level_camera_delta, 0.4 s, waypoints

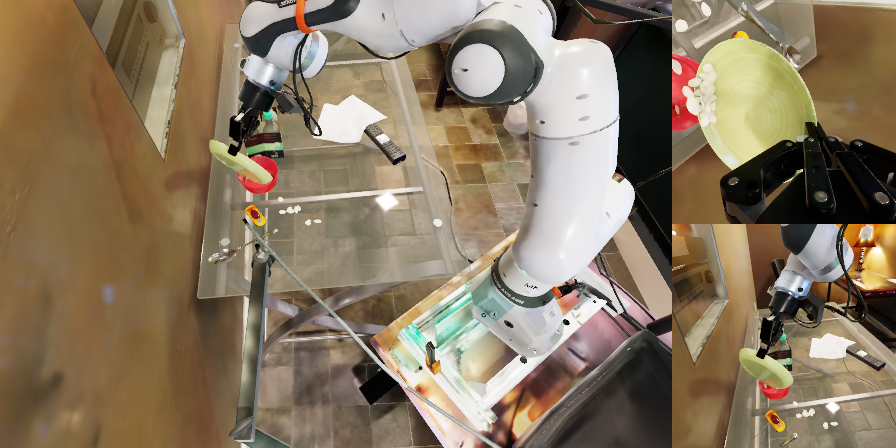R -244 665 619, -46 70 -55, -15 -67 -73, 3. Camera 898, 0 85 53, 100 0 0

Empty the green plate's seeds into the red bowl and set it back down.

R510501535478501512497
